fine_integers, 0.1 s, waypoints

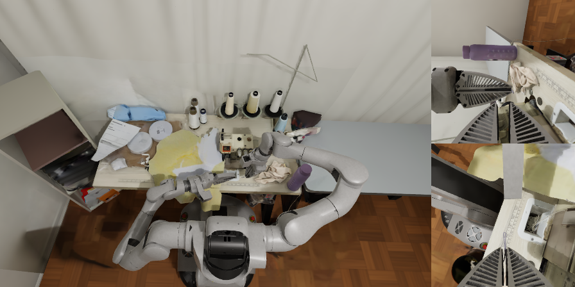R 379 -138 127, -8 19 -98, 94 33 -1, 4. L 357 -48 159, 35 -90 -26, -9 25 -96, 16. Camera -161 46 1324, 52 0 -85, 3 -100 2
37859,-13796,12724,-17162,-24124,-1612,447,35677,-4818,15893,-4320,22894,-17468,1614

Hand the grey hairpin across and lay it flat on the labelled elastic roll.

38415,-12624,13872,-16761,-24221,-1890,0,36074,-5285,15757,-4379,22852,-17410,1535
